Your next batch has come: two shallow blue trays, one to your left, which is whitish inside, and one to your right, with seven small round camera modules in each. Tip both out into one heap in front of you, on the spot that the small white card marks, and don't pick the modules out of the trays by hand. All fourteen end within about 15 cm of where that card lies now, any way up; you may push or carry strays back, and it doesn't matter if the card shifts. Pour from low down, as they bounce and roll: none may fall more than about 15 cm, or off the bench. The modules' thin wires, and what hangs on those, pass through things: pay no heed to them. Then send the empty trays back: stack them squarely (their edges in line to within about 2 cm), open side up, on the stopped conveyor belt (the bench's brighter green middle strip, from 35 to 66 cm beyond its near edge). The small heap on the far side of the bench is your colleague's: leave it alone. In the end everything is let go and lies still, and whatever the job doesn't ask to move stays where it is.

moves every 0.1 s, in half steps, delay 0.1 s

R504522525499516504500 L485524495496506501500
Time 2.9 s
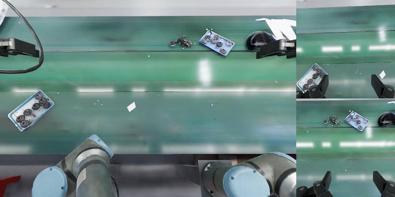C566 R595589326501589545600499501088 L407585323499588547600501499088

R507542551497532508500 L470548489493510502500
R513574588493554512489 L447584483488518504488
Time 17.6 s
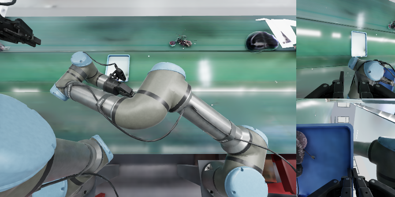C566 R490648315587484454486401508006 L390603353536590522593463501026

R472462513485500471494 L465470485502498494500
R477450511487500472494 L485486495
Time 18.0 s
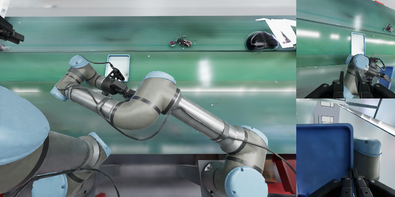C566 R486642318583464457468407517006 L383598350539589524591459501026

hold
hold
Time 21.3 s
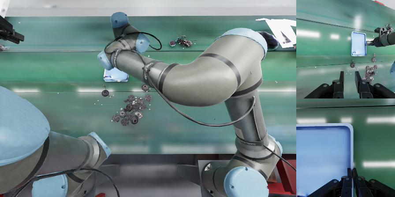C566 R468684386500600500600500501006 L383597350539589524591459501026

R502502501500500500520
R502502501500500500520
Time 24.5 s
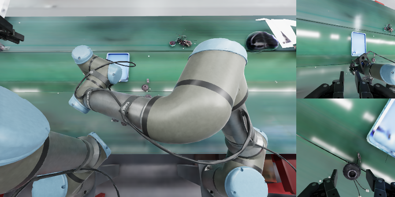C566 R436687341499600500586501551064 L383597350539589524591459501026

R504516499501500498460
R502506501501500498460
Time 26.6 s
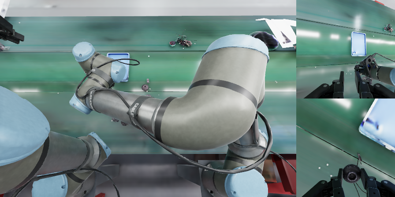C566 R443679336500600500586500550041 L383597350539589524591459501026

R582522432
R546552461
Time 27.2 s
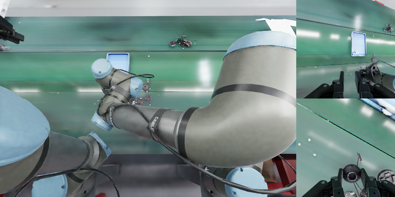C566 R457687325499600500586501551041 L383597350539589524591459501026

R499504497
R499504497
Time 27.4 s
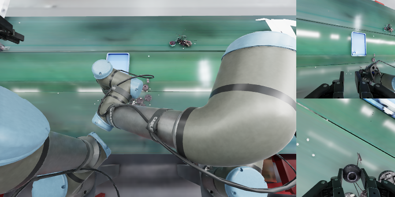C566 R457688325499600500586501551041 L383597350539589524591459501026

R499504497
R499504497
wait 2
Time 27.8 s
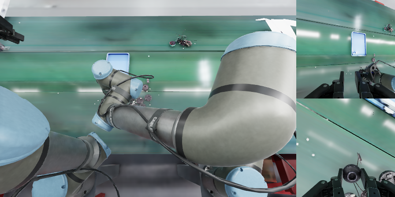C566 R457689325500600500586501551041 L383597350539589524591459501026

hold
hold
R500500500500500500517
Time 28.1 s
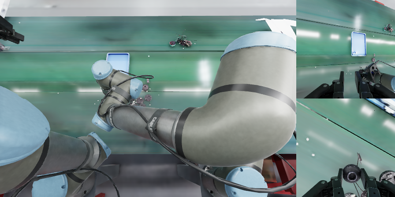C566 R457689325500600500586500551041 L383597350539589524591459501026

R500500500500500500517
R500470500500500500517
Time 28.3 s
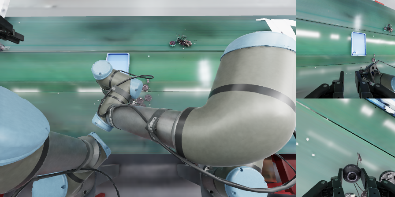C566 R457689325500600500586500551043 L383597350539589524591459501026

R500438500500500500513
R521400488
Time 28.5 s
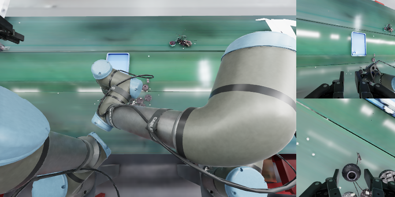C566 R457686325500600500586500551057 L383597350539589524591459501026

R543386475
R574388454
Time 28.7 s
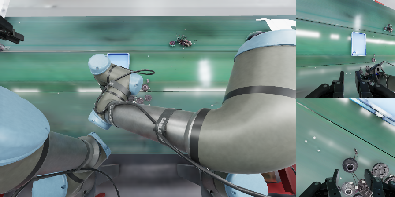C566 R459677324500600500586500551058 L383597350539589524591459501026

R590400445
R600408440
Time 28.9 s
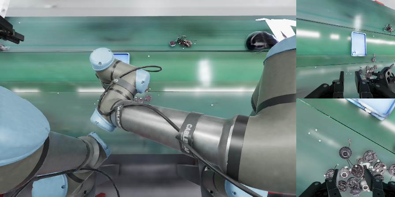C566 R466667320500600500586500551058 L383597350539589524591459501026

R598410442
R582424451
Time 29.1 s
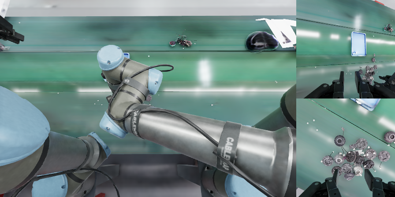C566 R475658314500600500586500551058 L383597350539589524591459501026

R568438459
R538468478
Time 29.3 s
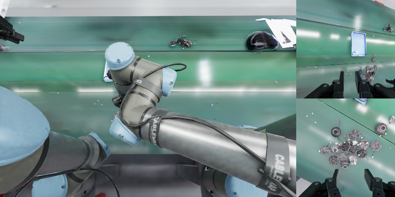C566 R482651310500600500586500551058 L383597350539589524591459501026

R516486491
hold
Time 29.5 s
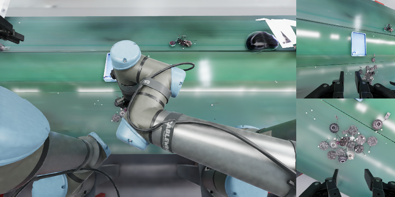C566 R485648308500600500586501551058 L383597350539589524591459501026

hold
hold
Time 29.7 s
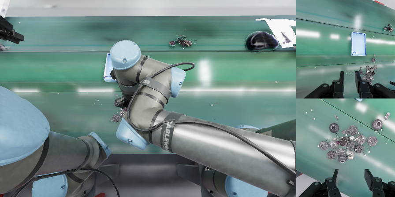C566 R485649308500600500586500551058 L383597350539589524591459501026

hold
hold
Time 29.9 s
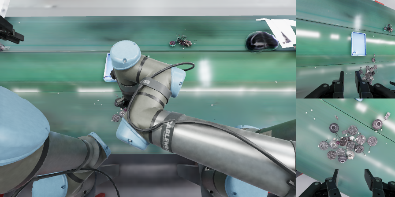C566 R485649308500600500586500551058 L383597350539589524591459501026

hold
hold
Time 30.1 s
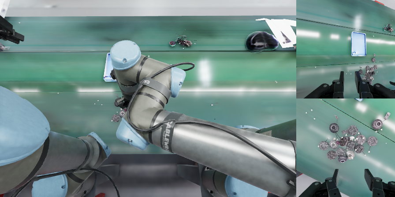C566 R485649308500600500586500551058 L383597350539589524591459501026

hold
hold
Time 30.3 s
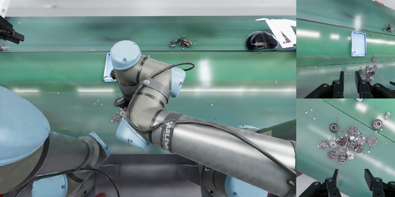C566 R485649308500600500586500551058 L383597350539589524591459501026

hold
hold
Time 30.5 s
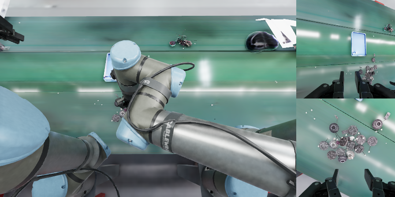C566 R486649308500600500586500551058 L383597350539589524591459501026

hold
hold
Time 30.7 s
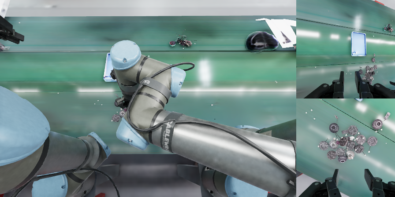C566 R486649308500600500586500551058 L383597350539589524591459501026

done
